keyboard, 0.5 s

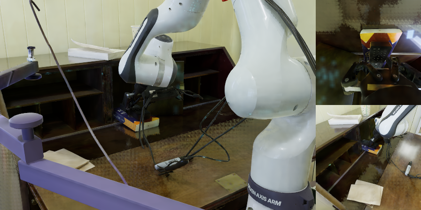R -85 426 1279, -30 86 42, -82 0 -57, 71. Camera 468, 0 30 95, 100 0 0

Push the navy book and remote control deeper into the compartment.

-
